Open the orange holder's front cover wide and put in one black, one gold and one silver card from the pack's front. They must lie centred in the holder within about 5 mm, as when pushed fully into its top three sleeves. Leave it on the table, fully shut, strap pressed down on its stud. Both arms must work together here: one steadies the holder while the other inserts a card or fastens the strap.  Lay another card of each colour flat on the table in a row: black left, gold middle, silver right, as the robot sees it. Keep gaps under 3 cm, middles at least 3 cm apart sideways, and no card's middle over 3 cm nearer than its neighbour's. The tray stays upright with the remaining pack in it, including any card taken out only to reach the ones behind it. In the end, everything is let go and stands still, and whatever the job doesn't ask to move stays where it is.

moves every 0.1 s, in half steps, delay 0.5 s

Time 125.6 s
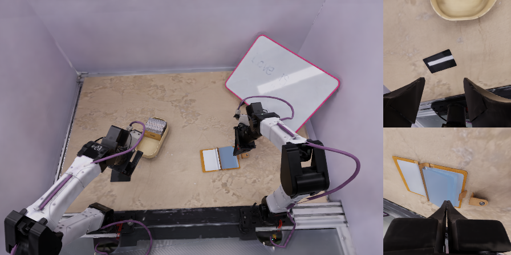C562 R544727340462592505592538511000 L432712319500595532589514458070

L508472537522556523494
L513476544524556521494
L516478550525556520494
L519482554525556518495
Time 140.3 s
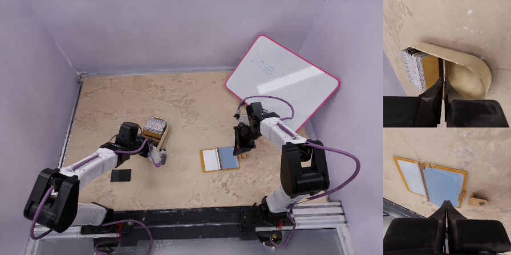C562 R544726340462592505592538511000 L455725351548577542474559424002

L502506498
L502506498
L499506496
L499506496
L499506496
L499506494
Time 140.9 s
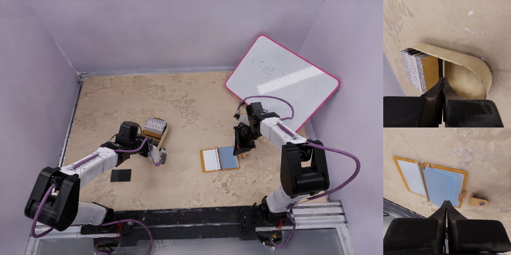C562 R544726340462592505592538511000 L455725352549576542474559423000

L499506494
L499506496
L499506496
L493502497
L488498498500498500500
L484488499
L482478499502498502500
L481464497506498501500
L483448497509496503500
L487430494514498500500
L491414497518498499500
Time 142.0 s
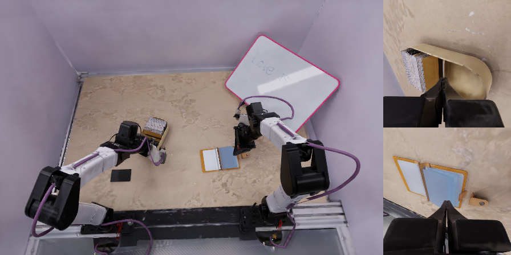C562 R544726340462592505592538511000 L455725352550576541475559423000

L488410474522500497500
L482412448524500496500
L482436452518500499500
L486472462508500501500
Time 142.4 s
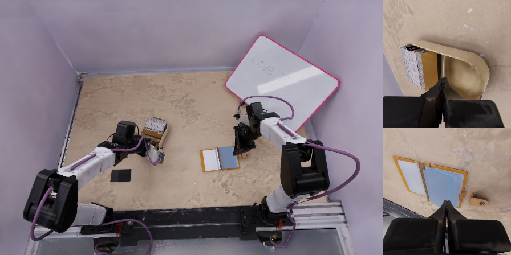C562 R544726340462592505592538511000 L454723351551576541476558422000

L493504481
L494516487495500505500
L494512489
L494506491
